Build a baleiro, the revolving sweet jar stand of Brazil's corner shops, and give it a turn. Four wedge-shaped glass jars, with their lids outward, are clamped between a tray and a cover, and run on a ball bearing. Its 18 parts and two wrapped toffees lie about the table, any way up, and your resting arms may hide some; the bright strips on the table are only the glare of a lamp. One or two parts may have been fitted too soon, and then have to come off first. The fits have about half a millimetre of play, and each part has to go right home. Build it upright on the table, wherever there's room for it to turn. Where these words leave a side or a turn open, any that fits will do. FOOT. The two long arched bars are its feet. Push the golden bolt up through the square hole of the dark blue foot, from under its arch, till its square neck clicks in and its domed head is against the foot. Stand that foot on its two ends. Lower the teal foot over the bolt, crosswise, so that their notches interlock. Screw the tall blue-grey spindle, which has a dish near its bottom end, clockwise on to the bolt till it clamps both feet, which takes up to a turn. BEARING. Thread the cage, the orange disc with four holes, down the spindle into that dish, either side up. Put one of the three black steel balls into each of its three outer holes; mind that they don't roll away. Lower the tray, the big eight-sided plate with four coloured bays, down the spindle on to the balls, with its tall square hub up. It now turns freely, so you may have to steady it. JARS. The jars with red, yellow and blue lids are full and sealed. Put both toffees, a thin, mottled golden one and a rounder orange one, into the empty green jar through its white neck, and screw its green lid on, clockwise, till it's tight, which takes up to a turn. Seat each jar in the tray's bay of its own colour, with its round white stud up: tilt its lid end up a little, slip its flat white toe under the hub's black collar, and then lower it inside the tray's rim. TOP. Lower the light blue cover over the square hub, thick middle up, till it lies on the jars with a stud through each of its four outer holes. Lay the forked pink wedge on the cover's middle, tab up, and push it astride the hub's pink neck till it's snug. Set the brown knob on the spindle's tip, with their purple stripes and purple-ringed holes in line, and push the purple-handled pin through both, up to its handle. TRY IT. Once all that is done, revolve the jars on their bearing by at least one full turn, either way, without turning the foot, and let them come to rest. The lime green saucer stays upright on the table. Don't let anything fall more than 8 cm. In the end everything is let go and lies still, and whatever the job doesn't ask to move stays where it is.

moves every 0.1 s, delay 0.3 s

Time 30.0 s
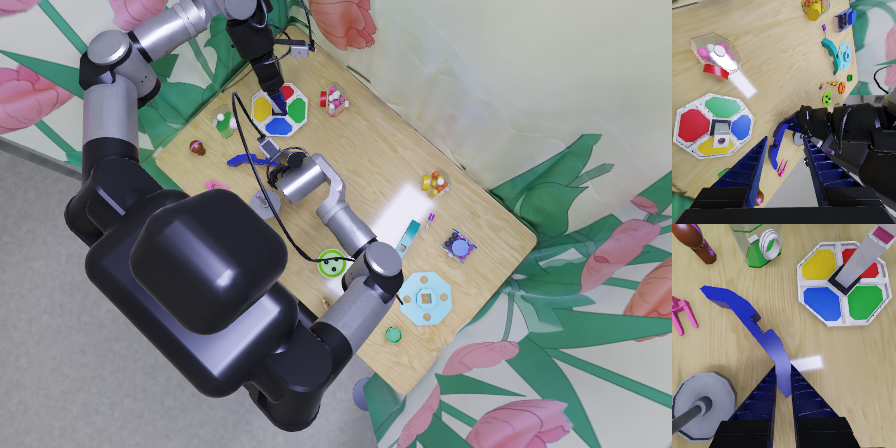C583 R463800331466587535573501569020e522722251 L470760356534580452520443420054e399698352

R515476491519500501490
R517481488519501501490
R516481488518501502490
R515482490516501502490 L500500485497503498500
R515483491515502501490 L500499470494506496500
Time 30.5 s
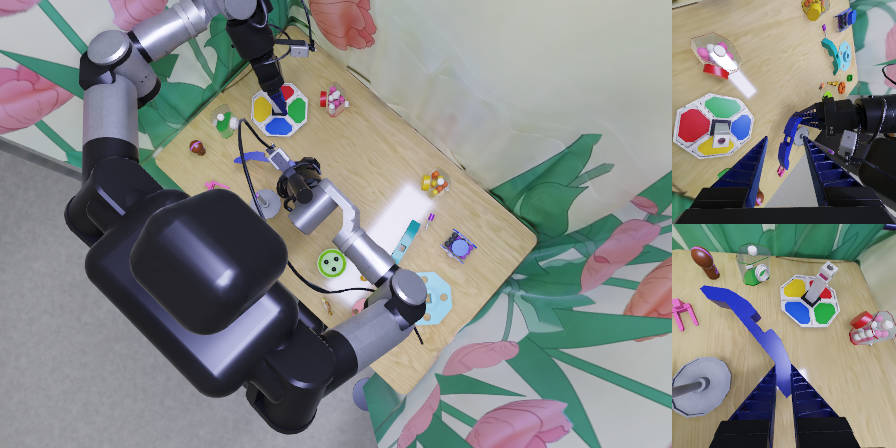C583 R473789328467573560574481564020e533724236 L470760356534580452520443420054e399698352

R511486493512501501490 L499500469494506497500e491502498
R511487493512501501490 L499499470495506497500e491502498
R513485495513501501490 L497500469495506497500
R512489493511501501490 L498500470495506496500
R508492496507501500490 L499500483497504498500
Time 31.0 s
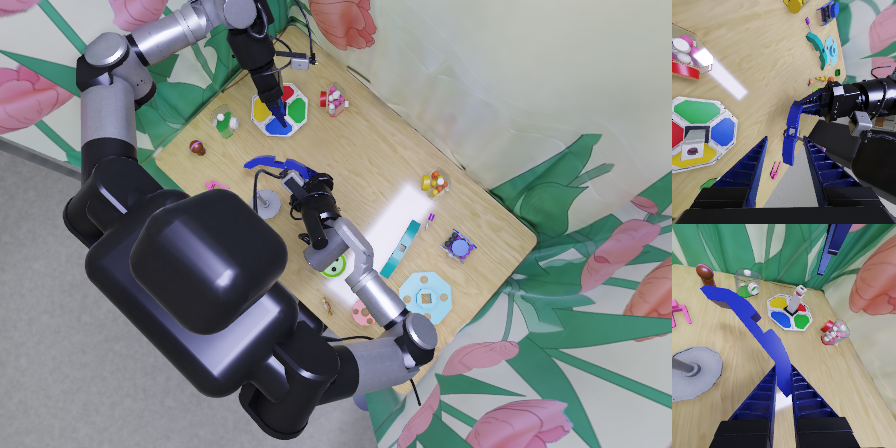C583 R481781324468555577576466556020e536727215 L470760345534575443511437423054e396699351

R506493497505501500490 L501501487498502499500
R506491498506501501490 L501503485497502498500
R507492498506501501490 L501503485497502498500
R505494498505500500490 L501503488
R505495499504500499490 L502502490499502499500
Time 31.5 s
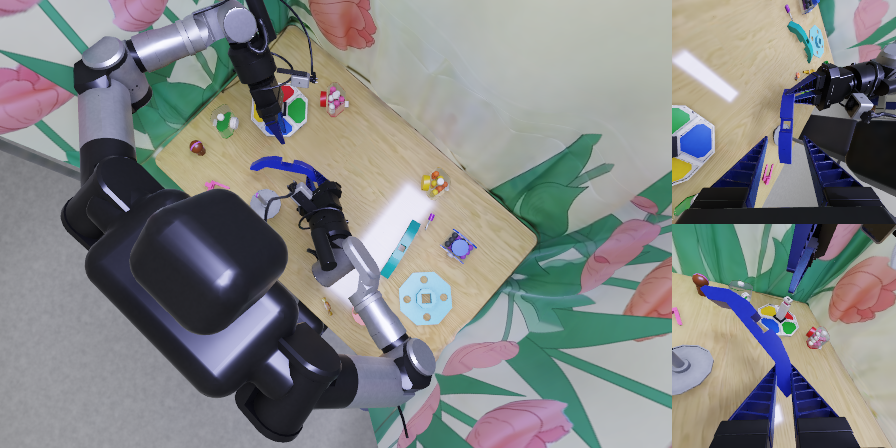C583 R485777321468544584577460550020e535729204 L470760335533570436503432427054e394701350

R505496499503501500490 L501502492
R504496499503501500490 L500502493
R504497499503500500490 L500502493499501500500
R504497499503500500490 L499502494
R505497500503501500490 L500502494499501500500
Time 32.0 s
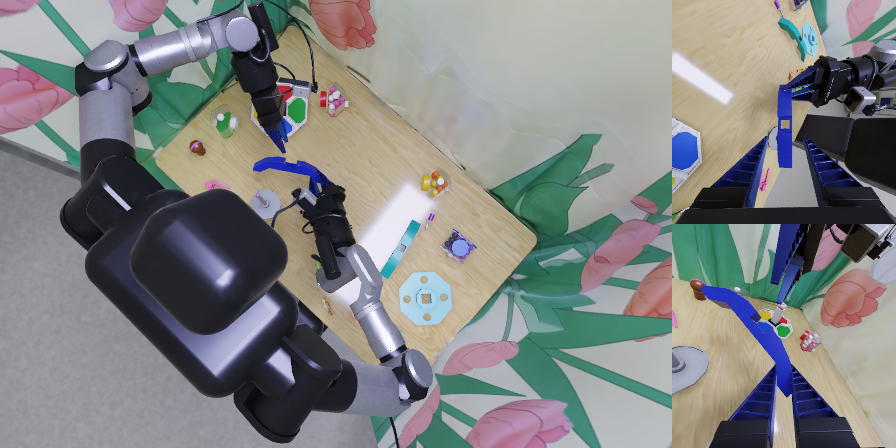C583 R487775320469537587577457546020e533729199 L470761330533568434500430428054e394703349

R502497500 L499502496
R501498501 L500502497
R500498501 L500501498
R500498501
R500498501
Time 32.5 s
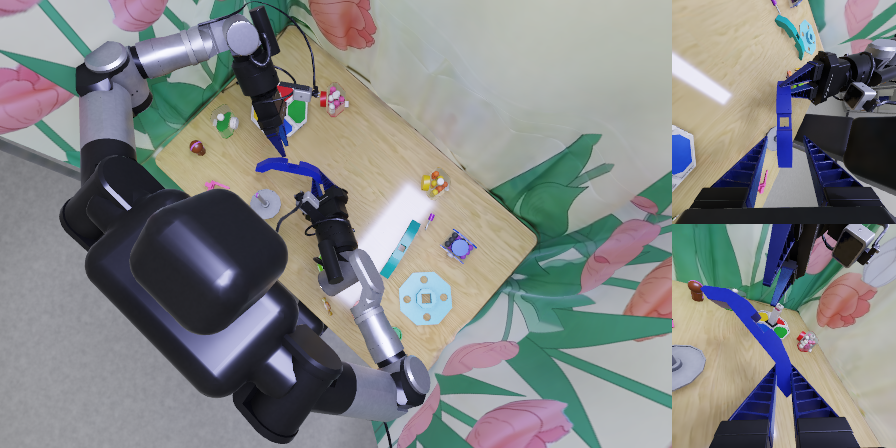C583 R489775320469535588578456545020e532730197 L470761329532567433499430429054e394704349

R500498501
R499498501
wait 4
L502508494
L504514488499500501500
L503512488
L503509492
L503508493
L503508492
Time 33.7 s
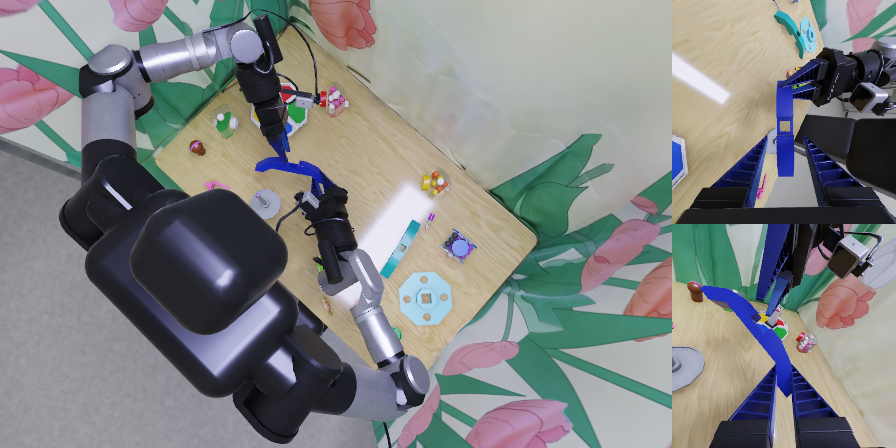C583 R489774320469535589578456544020e532730197 L472765325532567433499429430054e394706348

L502505495
L501504496
L501504496
L502504495
L502504496
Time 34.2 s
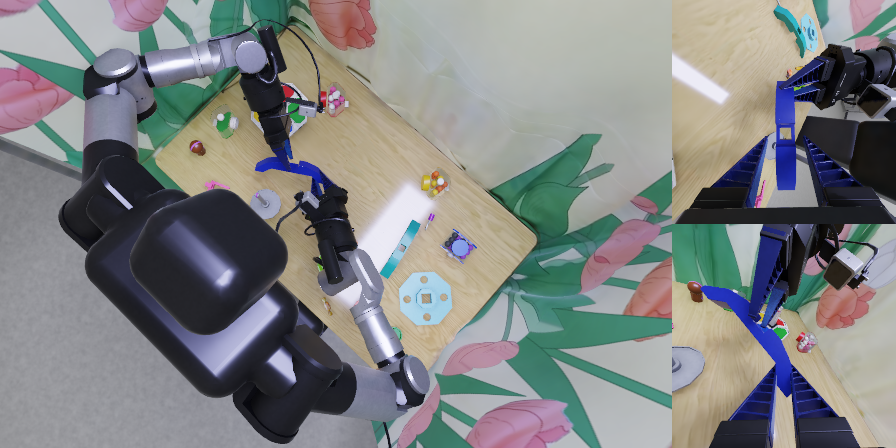C583 R489774320469535589578456544020e532730197 L473768322532567433499429429054e395708348

L502504496
L501503497
hold
hold
hold
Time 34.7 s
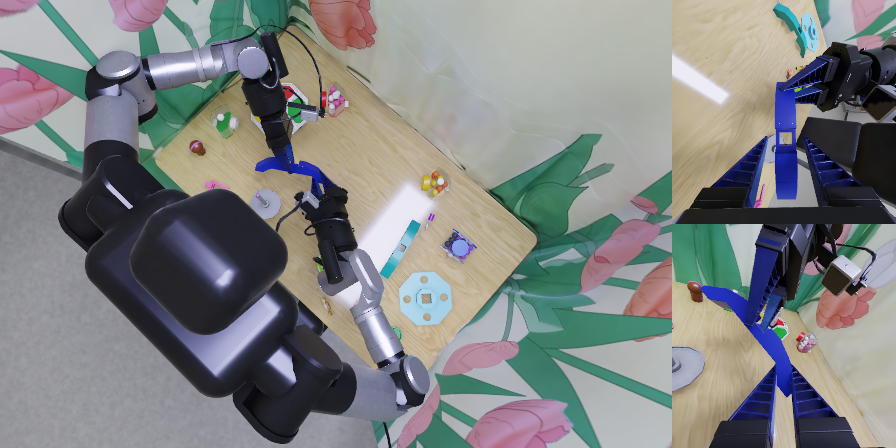C583 R489774320469535589578456544020e532730197 L474770320532567433499429429054e395709347

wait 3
L500500500500501501460
L500500500500501501460
L501500501500500500460
L500499501500500500472
L500499501500500500472
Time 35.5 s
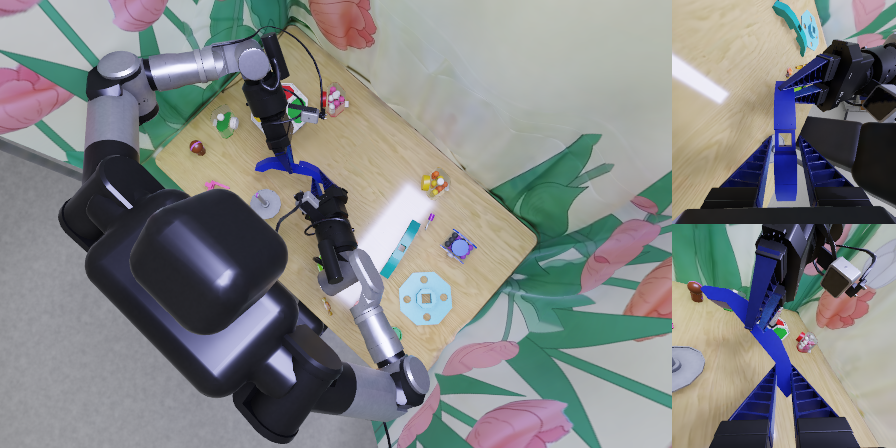C583 R489774320469535589578456544020e532730197 L474771320531567432499429429028e396709347

L500499501500500500472
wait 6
R501501500500500499533
R501501500500500499533
R500501500500500500527
R500500500500500500508
hold
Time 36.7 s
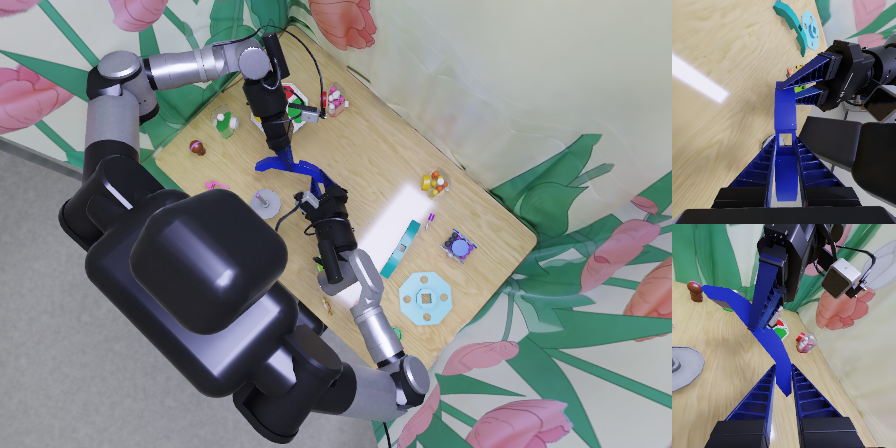C583 R489774320469535589578455544047e532730196 L474770320531567432499429429028e396709347

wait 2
R504495486
R509490473
R510489472
R511494476496502501500 L515501503500496498490
R514500477492504501500 L530502507500493496490
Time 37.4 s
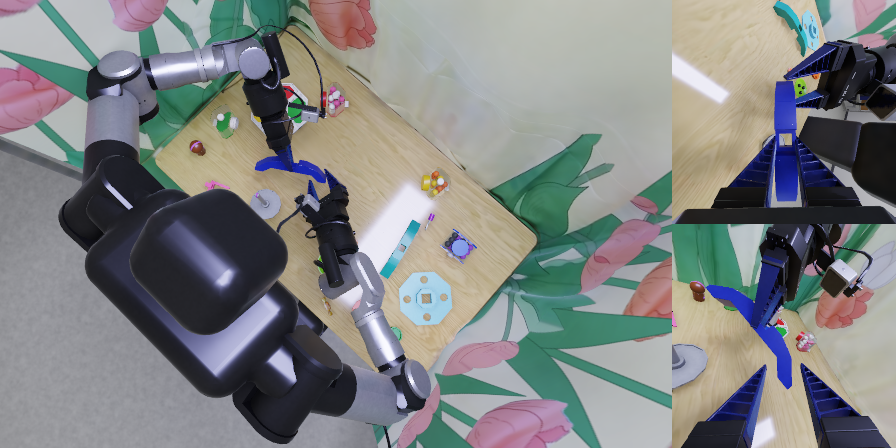C583 R491772313470535589577455544051e534726192 L474770320531567432499429429028e397710347

R516502477490505500500 L536502510501491495490
R509501486494503500500 L522501507501494497490
R509502488494503501500 L522501506500494497490
R514506484491505501500 L531502509500492496490
R517506481489505500500 L537502510500491496490
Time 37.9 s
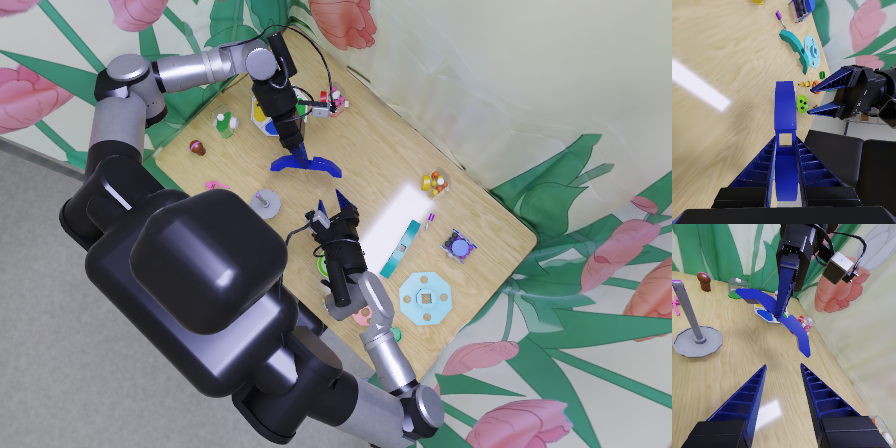C583 R497772304474545586580460545051e537719184 L485771322540565436502429429028e401712346

R509502489493503500500 L522502507500494498490
R510502489493503500500 L522501507501495497490
R513505484490505501500 L530502510501492496490
R516507481489506500500 L537501510500491495490
R509503489494503500500 L522502507500494497490e511509494
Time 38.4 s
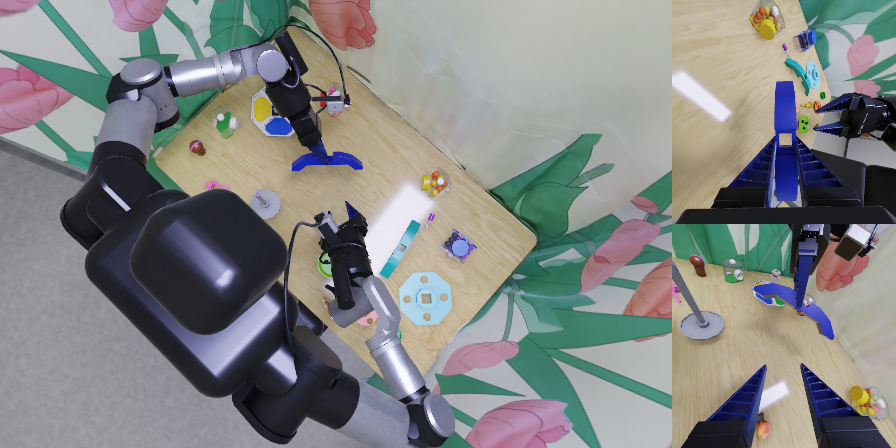C583 R504776295481559578585470544051e541712182 L501772326553562443507429429028e407715345

R512504486492504501500 L507501503e504506496
R519508477486507501500
R516505483490505500500
R512504482490505500500
R513508473485507501500
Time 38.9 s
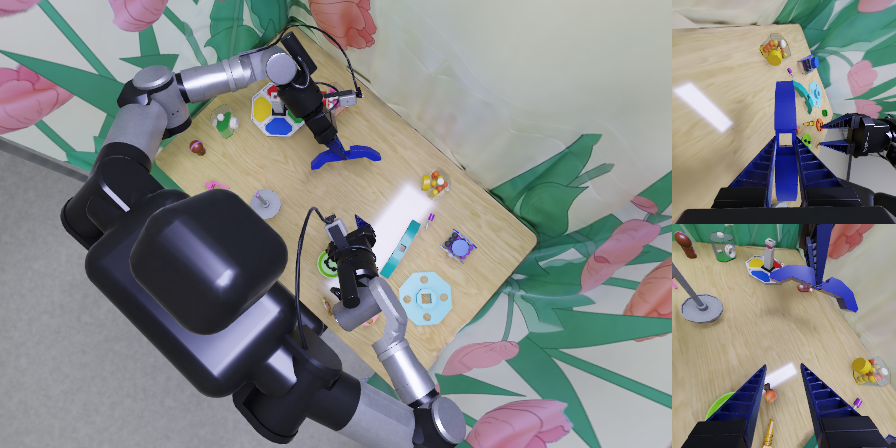C583 R511780286487572568589479540051e544706182 L508772329559560447509429430028e410717343

R510505482490505500500
R507505481490505500500
R507509470486507501500
R505506479490505500500
R505506479490505500500
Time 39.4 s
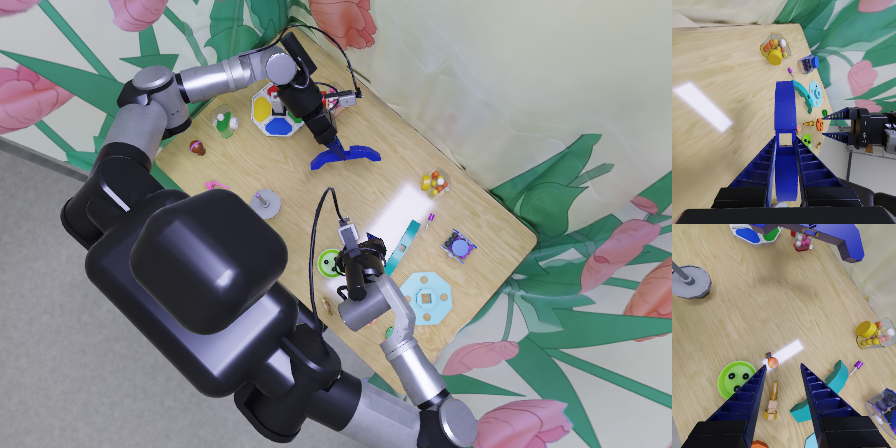C583 R516783276492584553593487535051e547701184 L508772329559560447509429430028e410717343

R505509471486507501500
R505506479490505500500
R505505482491504500500
R505507477489506501500
R506507478489506501500e499505502
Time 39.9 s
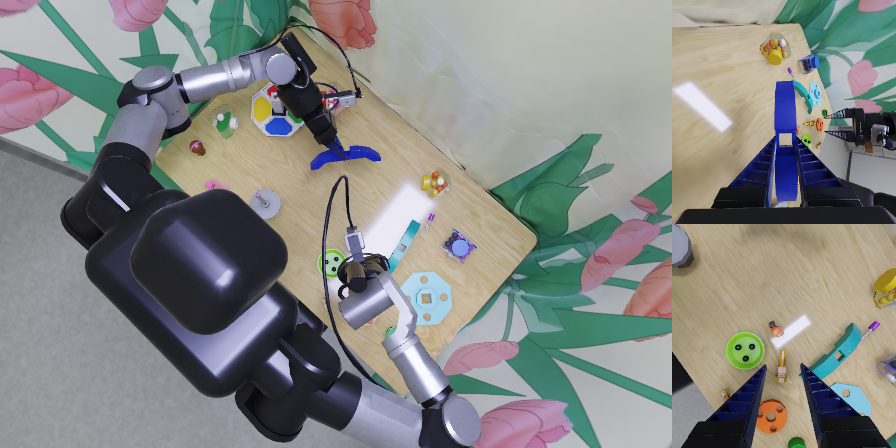C583 R519787263496594535596494527051e548699185 L508772329559560447509429430028e410717343

R504504488494503500500e498506501
R503505493496502500500
R502508492495502500500
R502509492495503500500
R502507493497502500500
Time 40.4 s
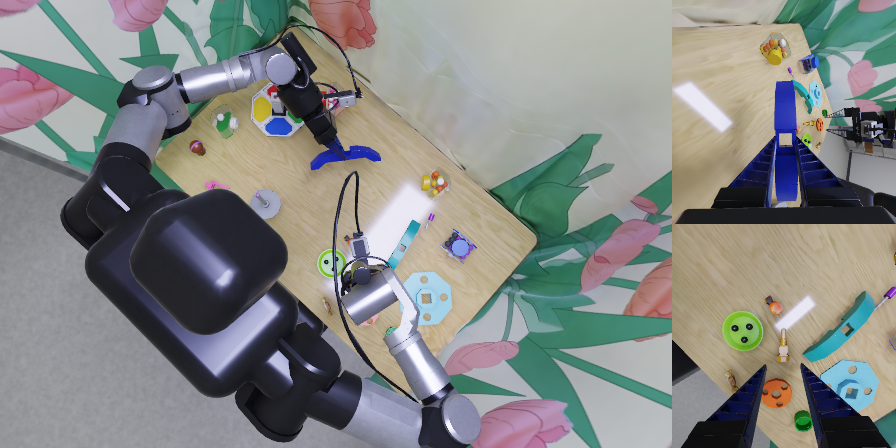C583 R521790254497598521598499520051e548701186 L508772329559560447509429430028e410717343

R502505494497502500500
R501505494497501500500
R501505495498501501500
R501505495498501501500
R502504495497502500500
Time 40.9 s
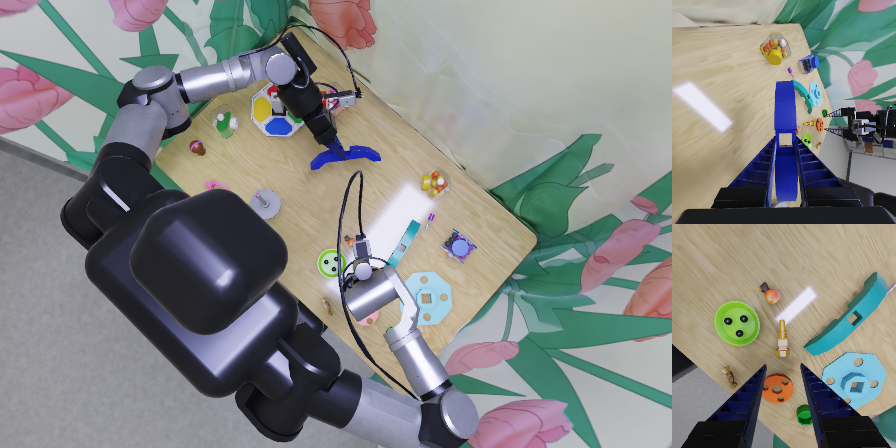C583 R522793251498599515599500517051e548702187 L508772329559560447509429430028e410717343

R501503496
hold
hold
hold
hold
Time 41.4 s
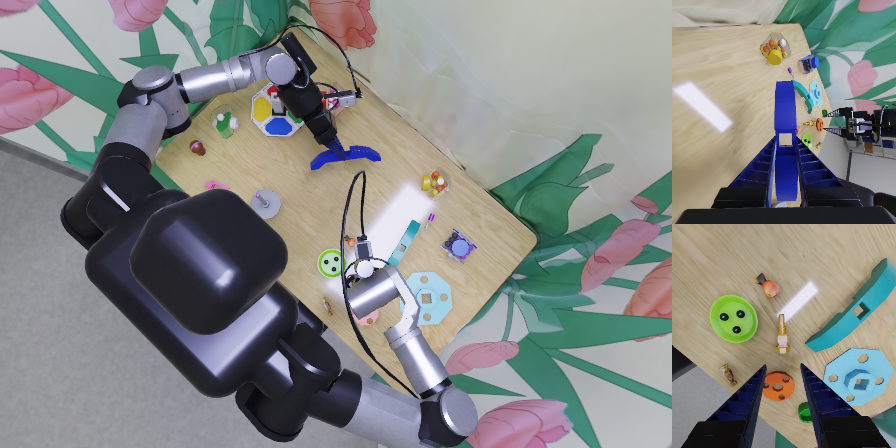C583 R523795249497599512599501516051e548704188 L508772329559560447509429430028e410717343

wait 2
R500510502
R500517503501500501500
R499516501
R499513500
R499512501
R499511500
R500507499
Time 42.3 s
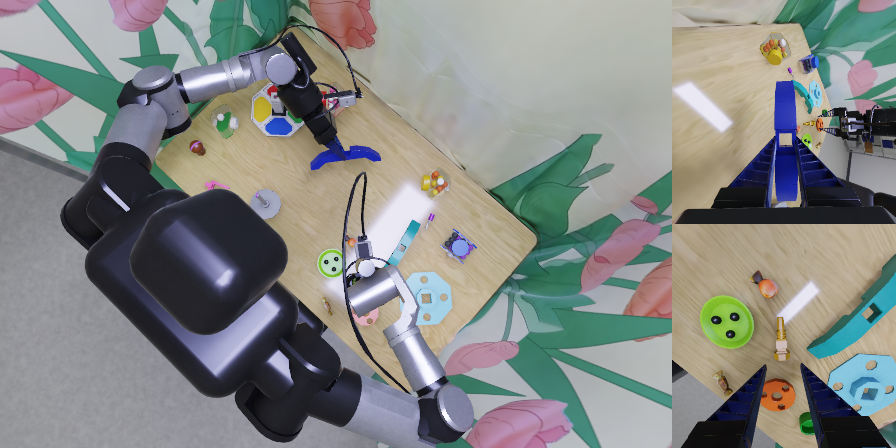C583 R523801250497599513599501515051e547706188 L508772329559560447509429430028e410717343

R499505500
R499506500
R499507500
R499506500
R499506501
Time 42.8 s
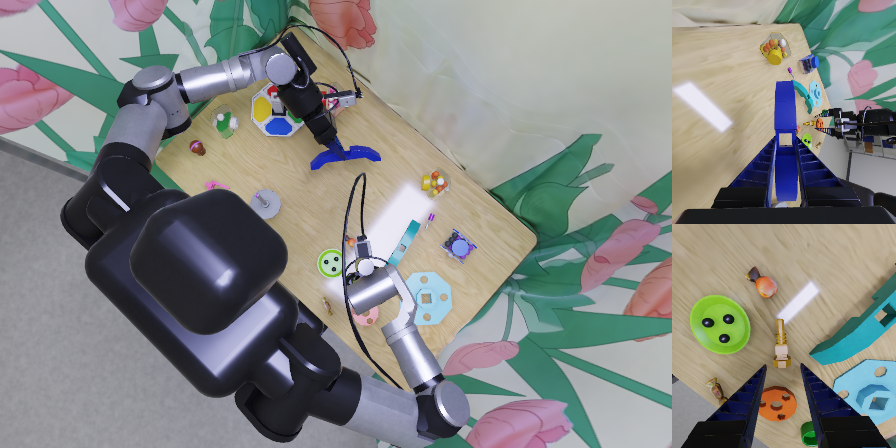C583 R523804251497599513599501515051e546709189 L508772329559560447509429430028e410717343

R499505500
R499502499
hold
hold
hold
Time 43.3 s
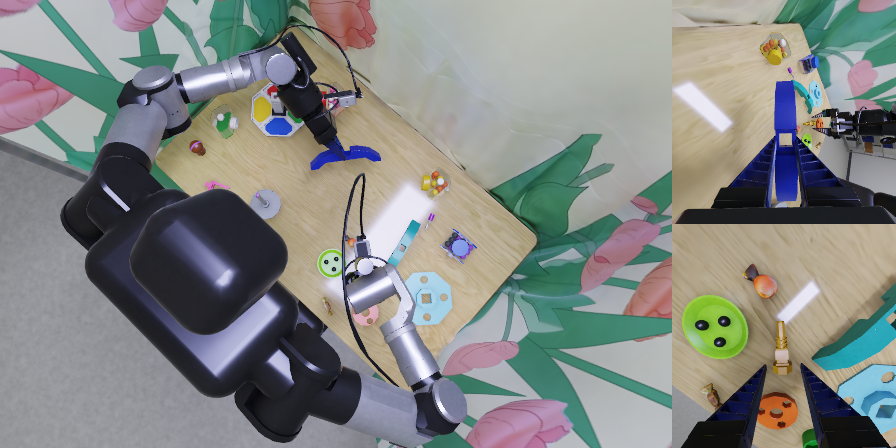C583 R522807251497599513599501515051e545710190 L508772329559560447509429430028e410717343

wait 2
R500500500500499501460
R500500500500499501460
R502500500500500500461
R502500501500500500475
R501500500500500500475
R501500500500500500475
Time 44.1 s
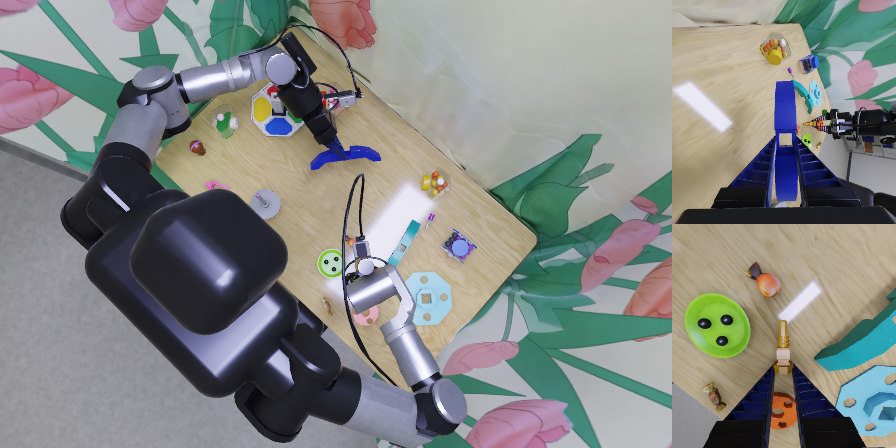C583 R522807251495599512599502516026e545709189 L508772329559560447509429430028e410717343

R500485501
R500470502
R500477503
R497485515507500500490
R493484527511501501490
R494487523509500502490
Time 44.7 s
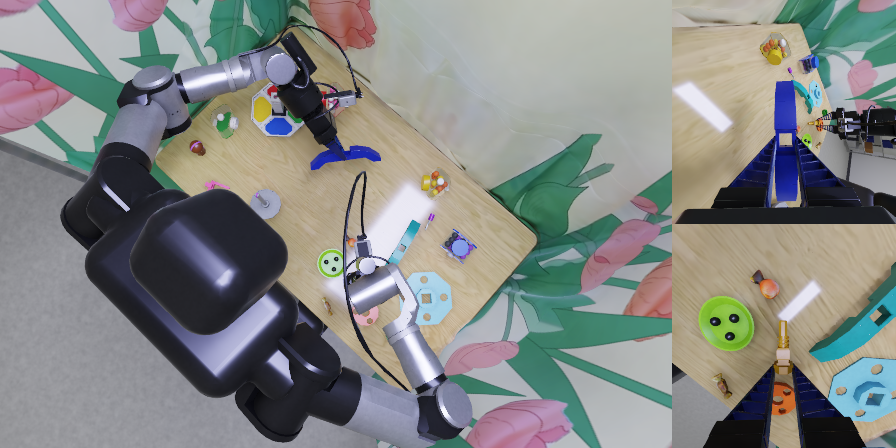C583 R523799251496599513599502516026e547707189 L508772329559560447509429430028e410717343

R494493525510500502490
R493497531513500502490
R491498529512500502490
R492498529512501502490
R492498534514501502490
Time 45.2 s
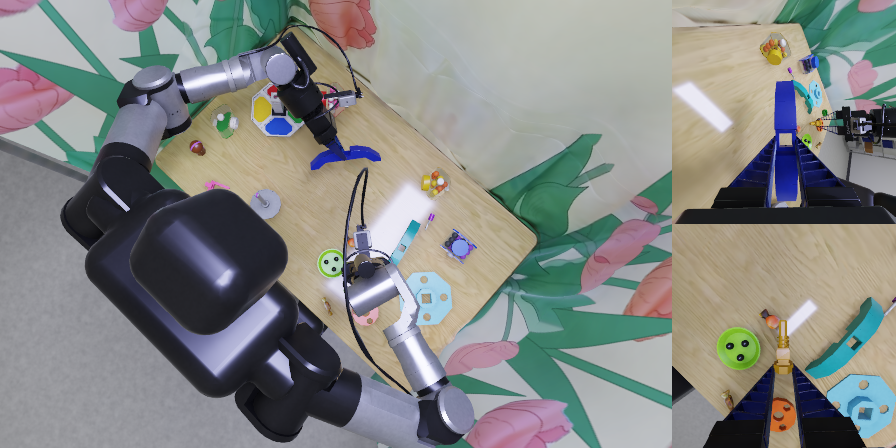C583 R520794265494595532599501516026e546706188 L508772329559560447509429430028e410717343

R493498529512501502490
R493499528511501502490
R492498533513501502490e487520498
R493498529512501503490e487519498
R493498528512501503490
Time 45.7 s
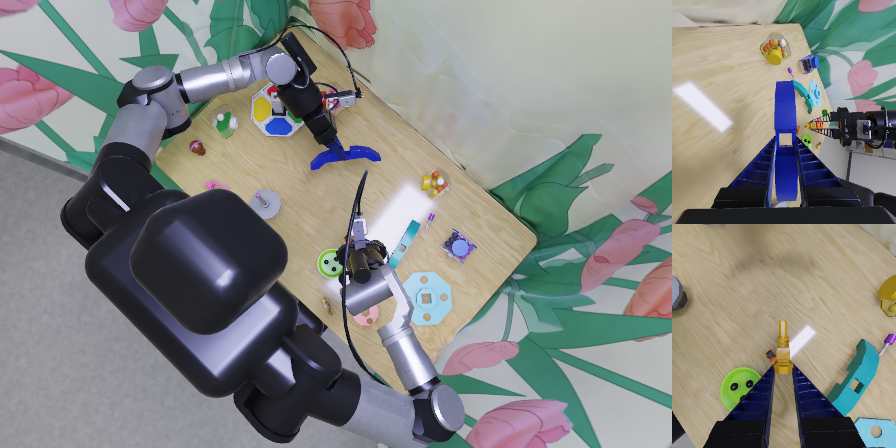C583 R516793283492584554599500515026e542714187 L508772329559560447509429430028e410717343

R494498533513501502490
R493499529512500502490
R494499528512501501490
R494499530512501502490
R493499528511501503490
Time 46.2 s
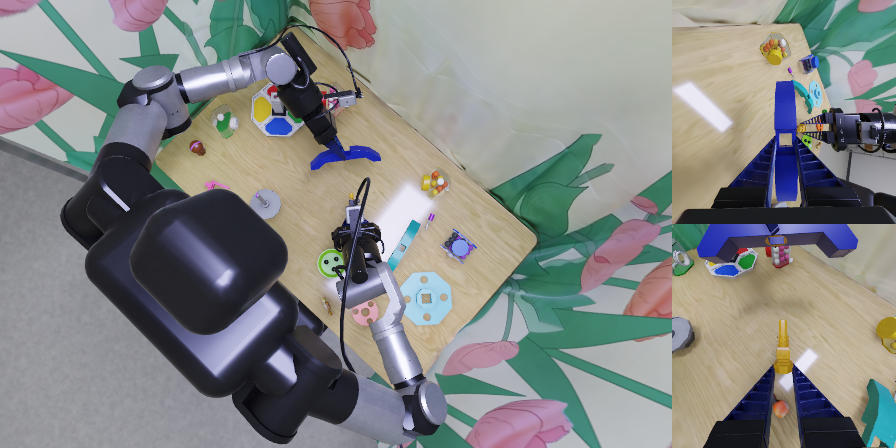C583 R513792297489570570599501514026e537722188 L508772329559560447509429430028e410717343

R498500515506501501490
R497498512504500500490
R497495515505500500490
R497495515505500501490
R498496512503500501490
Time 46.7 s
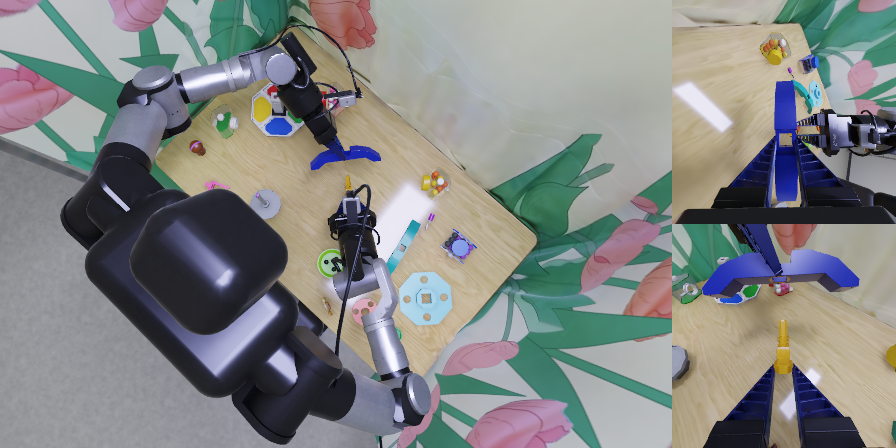C583 R511791308489558580599501513026e531728190 L508772329559560447509429430028e410717343

R499497510503500500490
R498497508
R499498506502500500490
R498498506
R499497507502500501490
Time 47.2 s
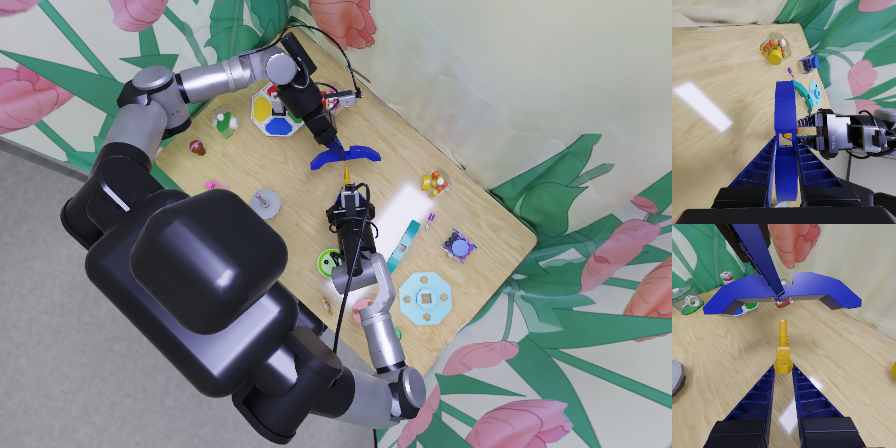C583 R509789314488553584599501513026e530731193 L508772329559560447509429430028e410717343

R499497507
R499498505502500500490
R499499503e495504500
hold
hold
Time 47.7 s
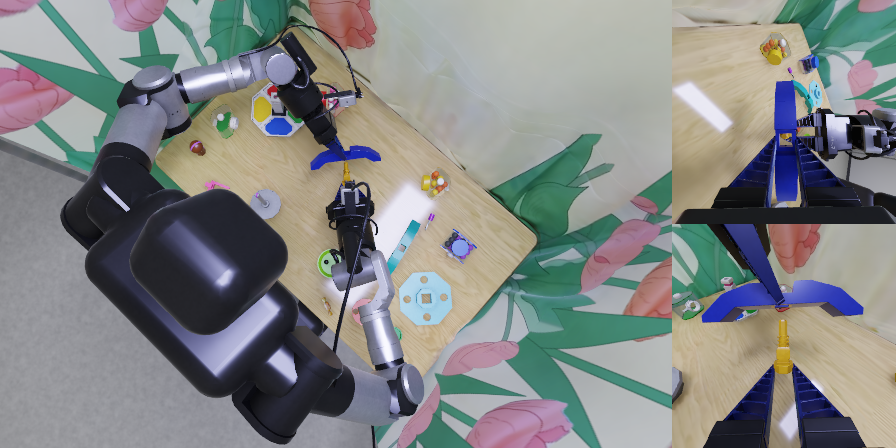C583 R509788317488551585599501513026e529732194 L508772329559560447509429430028e410717343

hold
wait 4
R500496504502499499490
R500492507504497498490
R500490509503498498490
R500492508
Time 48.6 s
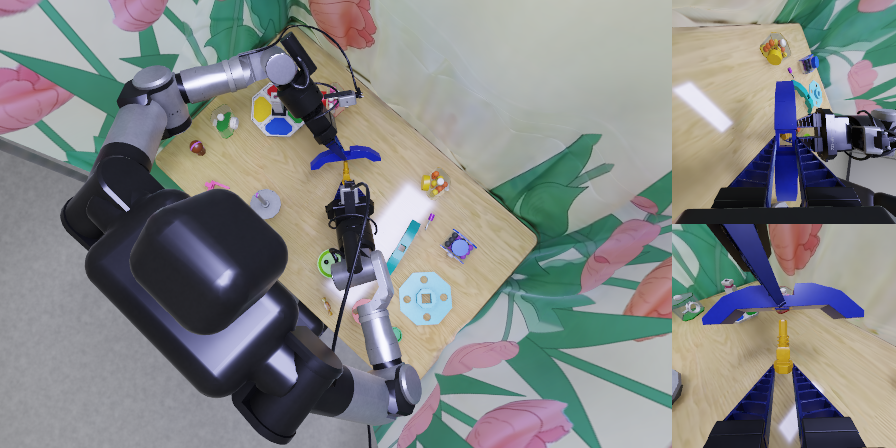C583 R509788317488549586599500514026e528732194 L508772329559560447509429430028e410717343

R498491509
R498489510
R499492506
R500496503
hold
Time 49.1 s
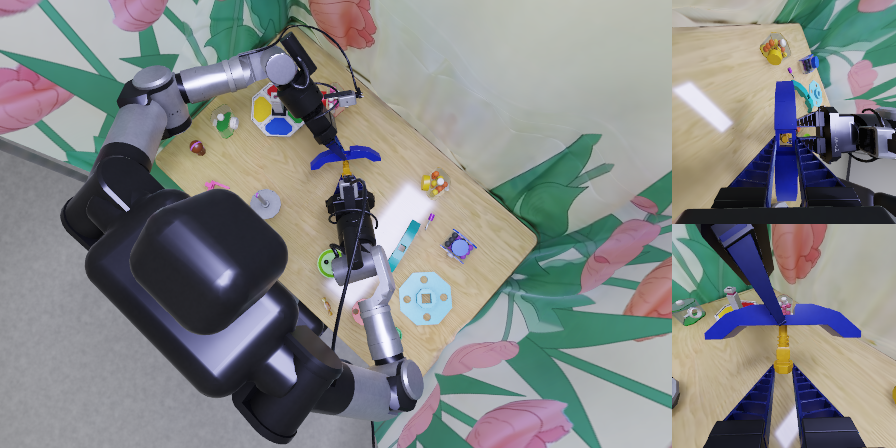C583 R509783322487548587599498515026e529732197 L508772329559560447509429430028e410717343

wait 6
R499499500
R499498501
R499496503
R499495504
R499495505
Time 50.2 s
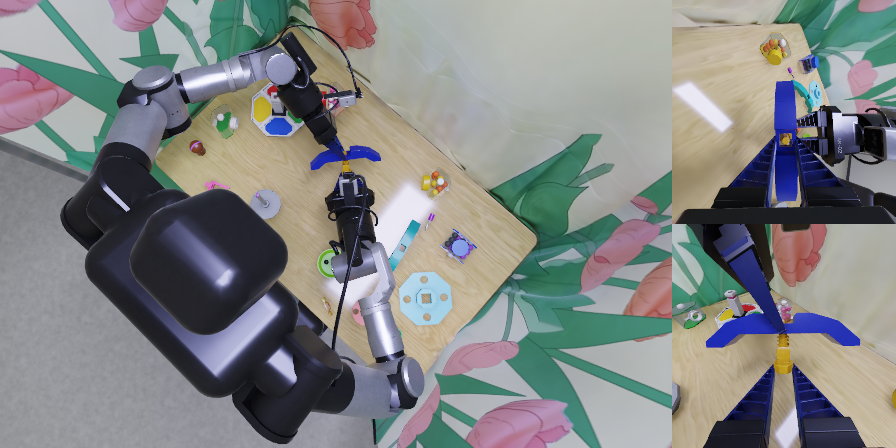C583 R509782322487547587599498515026e530732198 L508772329559560447509429430028e410717343

R500497503
R500498502
hold
hold
R500498502
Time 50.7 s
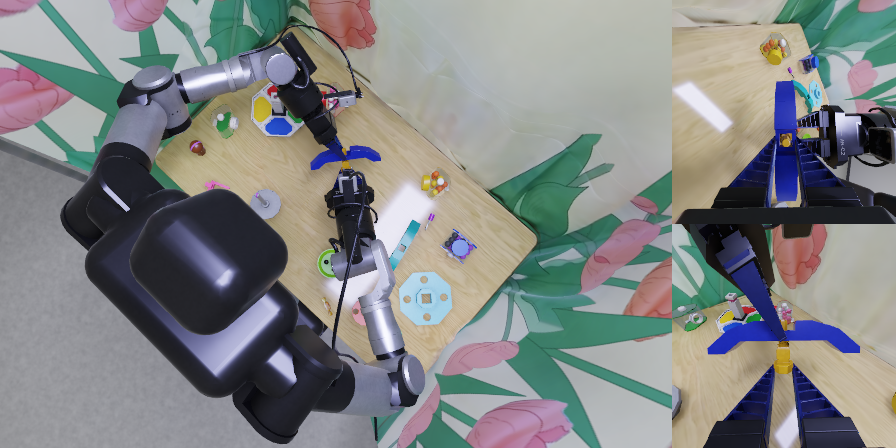C583 R508781324487547587599498516026e530732199 L508772329559560447509429430028e410717343

R499496503
R499495504
R499495505
R499495505
R499495505
R499497502
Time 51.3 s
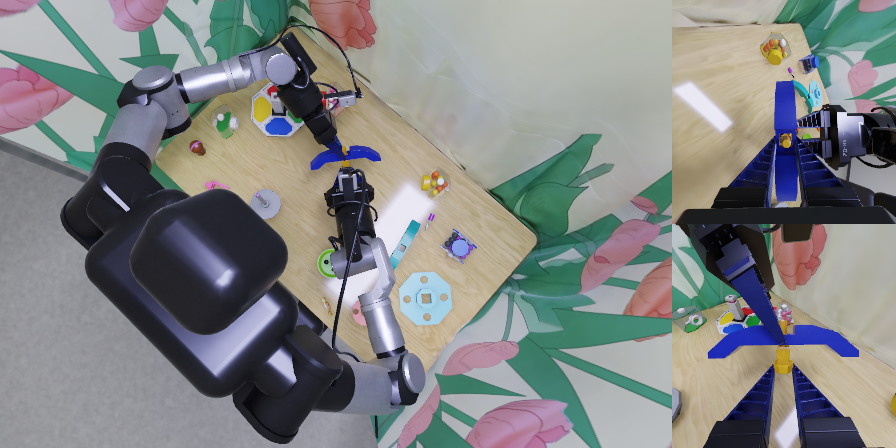C583 R508780325487548587599498515026e530732200 L508772329559561447509429430028e410717343

R499498501
hold
hold
hold
R499496504
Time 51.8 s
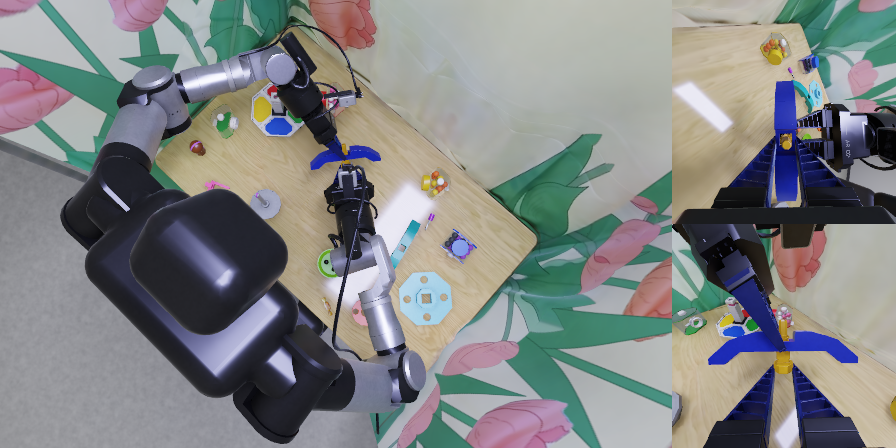C583 R508778326487548587599498515026e531732202 L508772329559561447509429430028e410717343

R499492508
R498490509
R498491508
R499494506
R499494506
R499495504
R499495504
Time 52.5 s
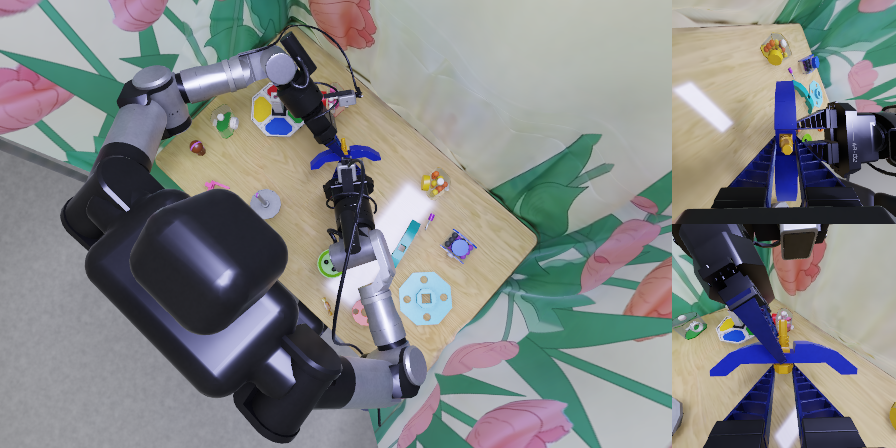C583 R508775329487548587599498515026e531732204 L508772329559561447509429430028e410717343

R499496503
R499496503
R499496503
R499496503
R499496503
R499496503
R499496503
R499496503
R499496503
R499496503
R499496503
R499495504
R499494504
R499494504
R499494504 L500500498
R499495504 L500500498
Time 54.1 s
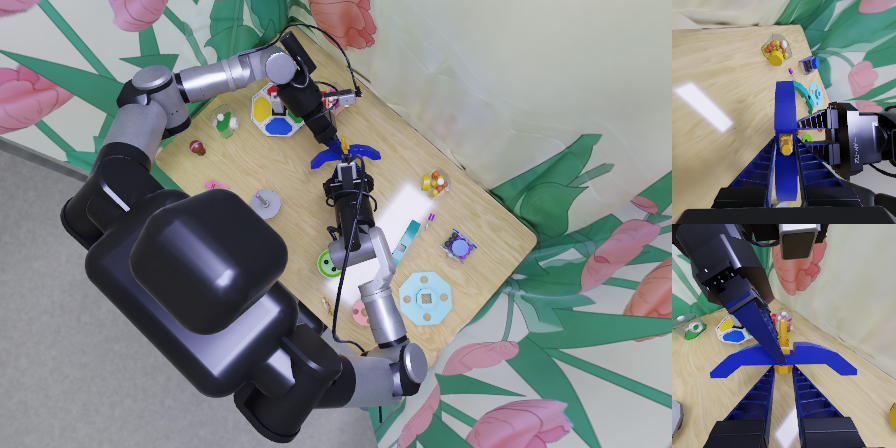C583 R508775330488549586599498515026e531732205 L508772329559561447509430430028e410717344

R499495504 L500500498
R499496503 L500500498
R499496502 L500500498
R499496502 L500500498
R499496502 L500500498
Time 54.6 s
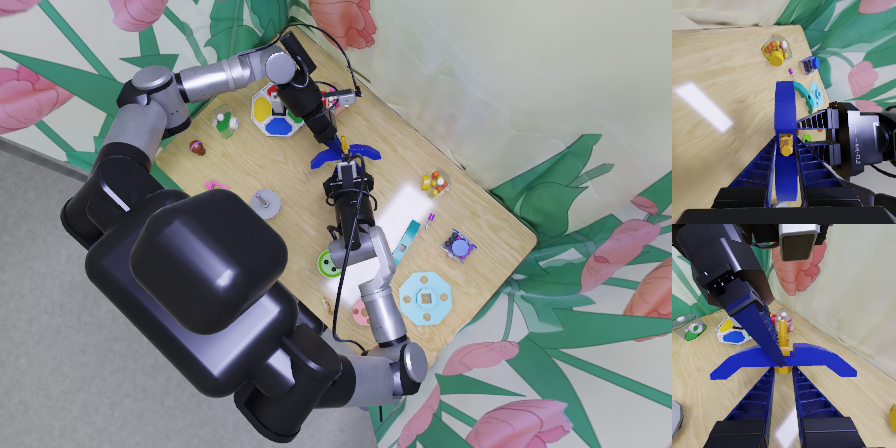C583 R508775330488548587599498515026e531732206 L508772329559561447509430430028e410717344

R499496502 L500500498
R499496502 L500500498
R499496502 L500500498
R499496502 L500500498
R499496502 L500500498
R499496502 L500500498
R499496502501499500514 L500500498
R499496502501499500509 L500500498
R499497502501499500507 L500500498
R500498501 L499502499
R500498501 L499502499
L499502499
R502492488
R504485475
R504484473 L499502501
R509497472500505500500 L499506498505502501490
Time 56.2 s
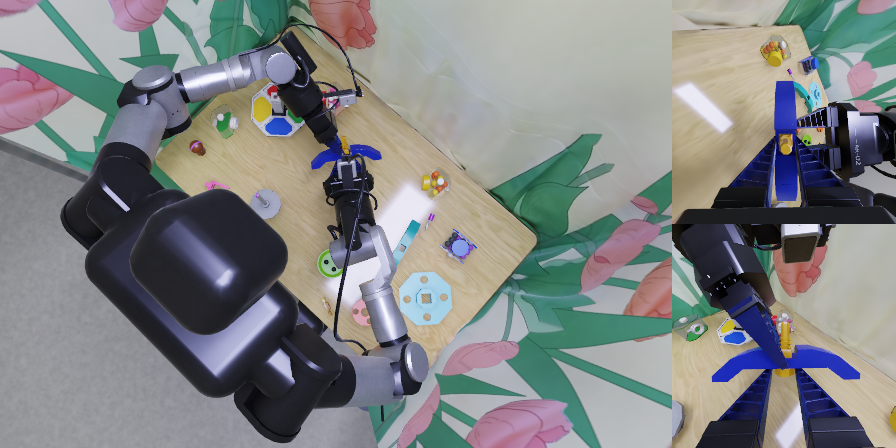C583 R508773329487548587599498516034e532731203 L509772329559560446509429430028e410717343

R515511467498509501500 L501508496510504500490
R517517463497510502500 L502508492512505499490
R512511477498506501500 L502503496508503499490
R511514478497506501500 L501502495507503499490
R517517474498509501500 L501506496510504499490
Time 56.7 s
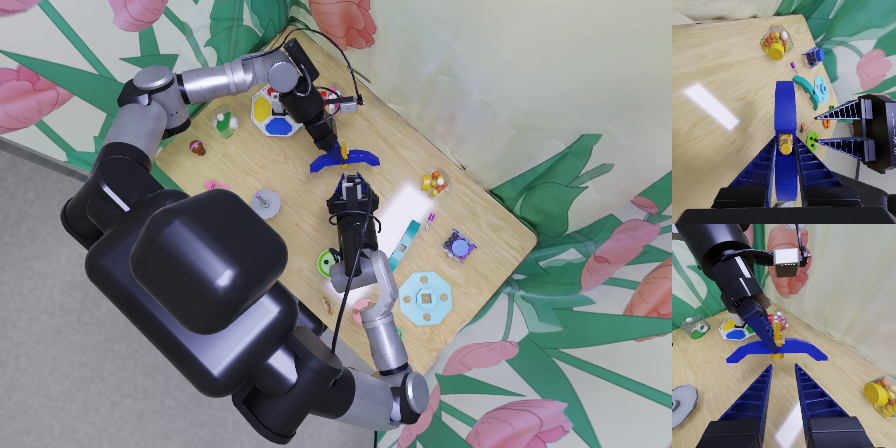C583 R513770315494546589600498507034e529729189 L508776326556567451506437422028e410717344

R520522467497512501500 L502507492511505499490
R514517476497509501500 L502504496507503499490
R512516477498508502500 L502503496507503499490
R517517472498510502500 L502506496510504499490
R519522467497512502500 L502507492511505498490
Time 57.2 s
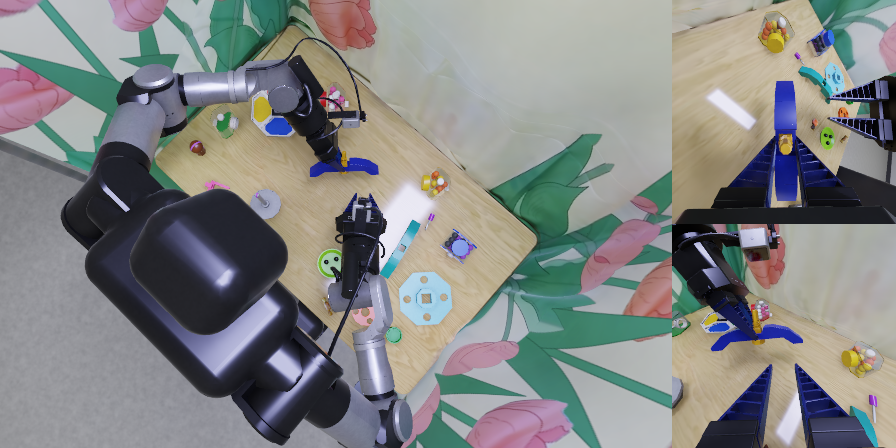C583 R520775304506547588600499494034e520730177 L507780322553573456500449414028e409717344

R513517476498508501500e476501484 L502504495508503499490
R513517475498508501500 L502504495508503499490
R518519471498511502500 L503505495510504499490
R519523466497512502500 L502507491511505499490
R513518475497508502500 L503503493507504499490
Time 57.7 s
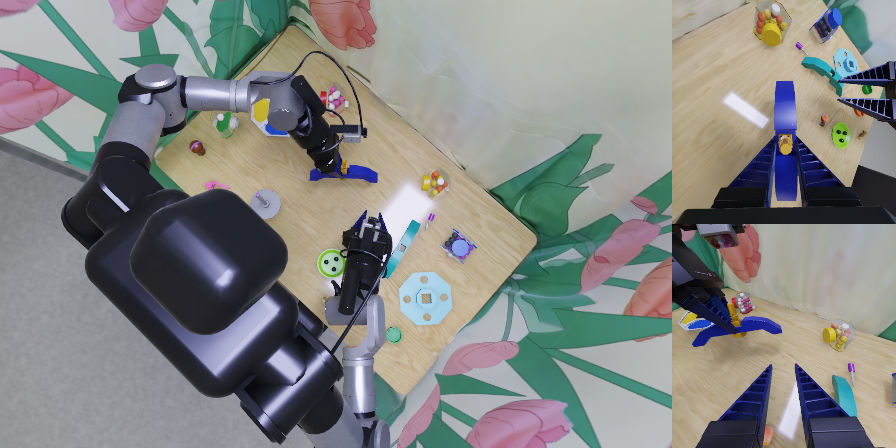C583 R529781292521547586597500477034e508729168 L507785320551580467494466406028e410717344

R513518475497508502500 L502503493507504499490
R517518471498510501500 L503506495510504498490
R518522466497512502500 L502508491511505499490
R512518475498509502500 L502504493507503499490
R515520479498508502500 L502506493508504499490
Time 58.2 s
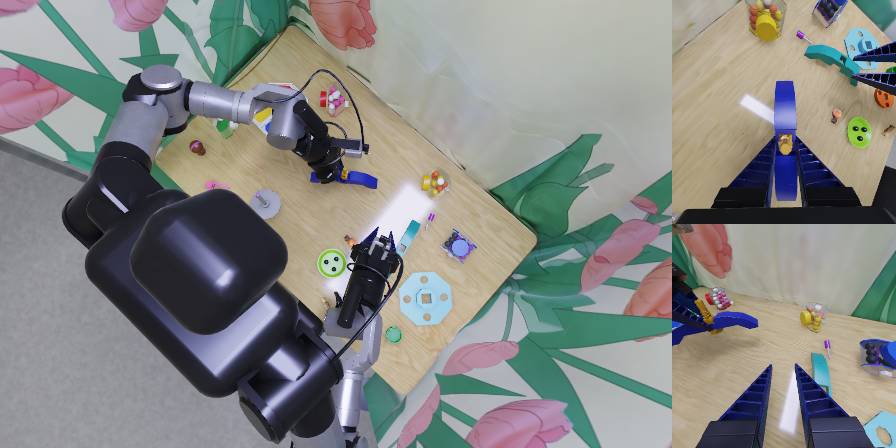C583 R537787281533548582593500463034e499729164 L508789317549584476487480403028e412717343

R519523479498509502500 L502511494511505499490
R520524479497510501500 L501512490510505500490
R511517486498506501500 L501505495506503499490e503508494
R503510492498502502500 L501508498e499509494
R500507494 L502513501
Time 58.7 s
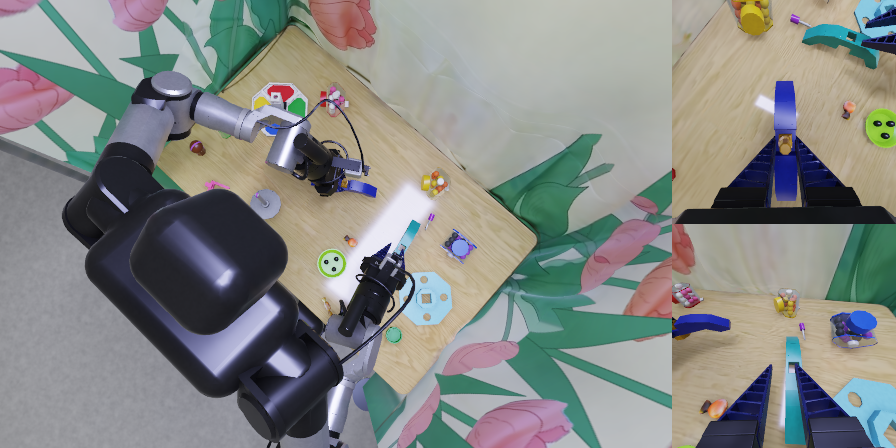C583 R546794272544549575586501449034e490730163 L508794313548587487480497402028e414720341

R499506496 L502514502
R498505497 L501512502
R498505496 L501509502
R498505496 L501506502
R498504497 L501504502
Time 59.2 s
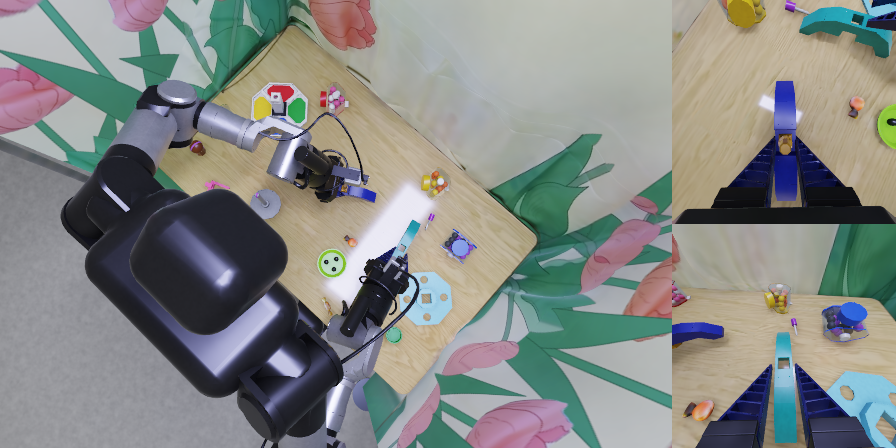C583 R547795270545549574585501447034e489731164 L508800312548587488478499402028e415724338

R499503498 L502505502
R499502499 L502506502
L501505503
L501504502
L501502502
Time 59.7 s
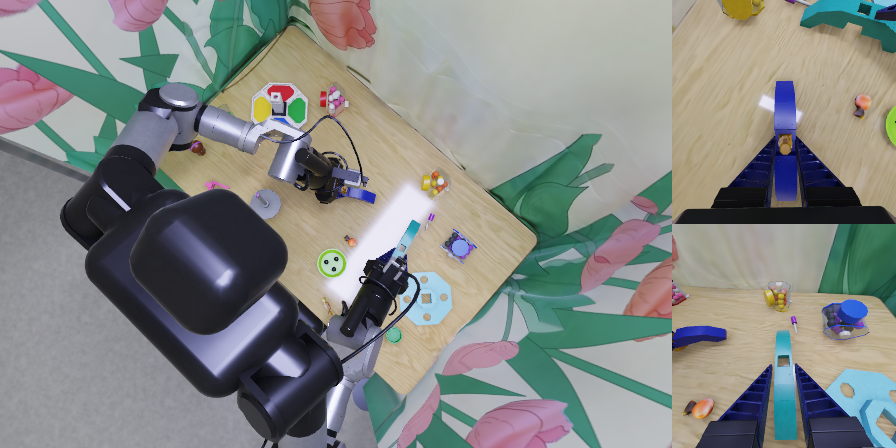C583 R547796270545551574585502447034e489730164 L508803312548587488478499402028e415725337

L502501502
L502500503
L502499503
L501499502
L501499503
